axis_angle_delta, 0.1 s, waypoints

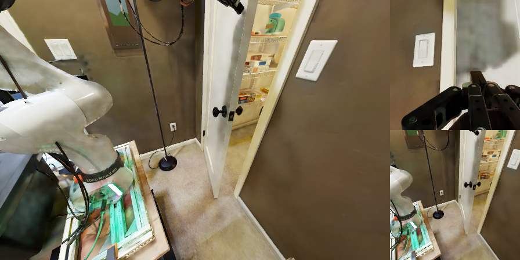R 570 1 1304, 74 -30 -60, 36 93 -2, 0. Camera 139 -420 1222, 41 69 -59, 86 -52 -1

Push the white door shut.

position: 5.4 -0.7 -0.3; rotation: 0.14 0.24 0.96 14.0
